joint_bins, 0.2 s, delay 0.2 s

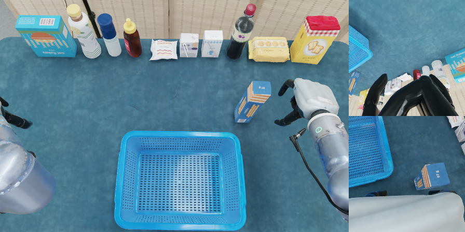R joints 65 -43 17 -115 14 50 -40, 478 -262 250, 13 47 -88, 98 -21 3, 70, tips -16 84 129, -26 141 142, -29 79 90, -40 82 72, -55 80 61. L joints -52 -72 -80 -114 -31 127 77, 411 349 304, 39 -27 -88, 58 82 1, 70, tips 18 84 129, 34 142 140, 32 78 86, 43 81 68, 57 78 58. Camera 214 4 832, 37 0 -93, 4 -100 2

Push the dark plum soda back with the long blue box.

done
